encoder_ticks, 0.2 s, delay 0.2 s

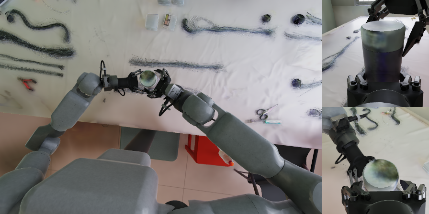R joints 14 16 -68 127 67 -29 -9, 390 -60 242, 31 64 -70, 90 -43 0, 89. L joints 51 -58 4 -103 -10 20 47, 390 -65 169, 19 -89 -42, -98 -21 0, 74. Camera 327 -165 927, -8 6 -99, 10 -99 -7
2206,2231,1269,3488,2808,1715,1951,89,2623,1386,2089,880,1931,2279,2579,74

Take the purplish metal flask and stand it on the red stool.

2235,2257,1220,3476,2818,1732,1971,89,2623,1386,2089,880,1931,2279,2579,33
